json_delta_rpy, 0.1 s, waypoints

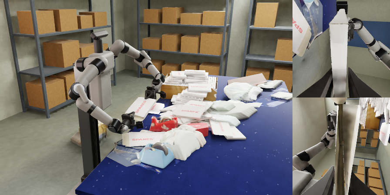R 296 -148 203, 9 96 25, 3 25 -97, 17. L 327 16 248, -13 -96 -26, -3 -26 96, 20. Camera 896 -1603 891, -31 89 -34, 94 33 0

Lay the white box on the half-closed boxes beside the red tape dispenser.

{"right": {"position": {"x": -0.6, "y": 0.6, "z": 0.2}, "rotation": {"roll": 0.0, "pitch": 0.1, "yaw": -0.5}, "grip": 0.16}, "left": {"position": {"x": -0.1, "y": -0.7, "z": 0.3}, "rotation": {"roll": -0.2, "pitch": -0.1, "yaw": 0.0}, "grip": 0.15}}
